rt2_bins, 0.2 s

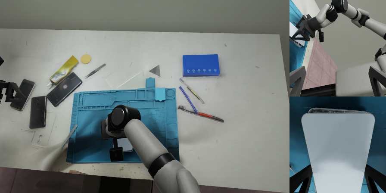R 356 -135 38, 0 -1 -100, -17 99 -1, 75. L 396 162 266, -28 -96 -9, -38 3 92, 88. Camera 277 -301 760, 30 12 -95, 9 -99 -9

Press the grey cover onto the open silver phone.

0 128 128 128 128 128 128 61 128 128 128 128 128 128 1
